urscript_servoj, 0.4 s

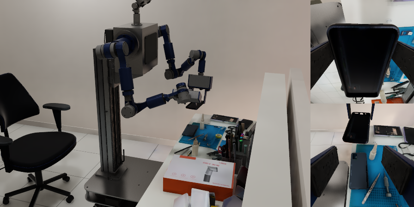R joints -79 81 83 -103 65 96 -67, 419 -63 220, 0 82 -58, 100 1 0, 59. L joints -105 -98 129 -111 -15 120 -132, 420 168 153, -2 -21 -98, 99 -11 1, 79. Torso joints 646. Base. Camera 802 -1847 876, -30 89 -34, 95 32 0
servoj([-1.3844, 1.4080, 1.4572, -1.7958, 1.1430, 1.6726, -1.1695]) # right
rq_move(80) # right
servoj([-1.8323, -1.7179, 2.2535, -1.9328, -0.2568, 2.0893, -2.2957]) # left
rq_move(21) # left
set_torso([0.646])
set_base([0.000, 0.000, 0.0000])

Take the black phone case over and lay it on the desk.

rq_move(82) # right
servoj([-1.8152, -1.6765, 2.2042, -1.9694, -0.2749, 2.0983, -2.2784]) # left
rq_move(54) # left
set_base([0.000, 0.000, 0.0006])
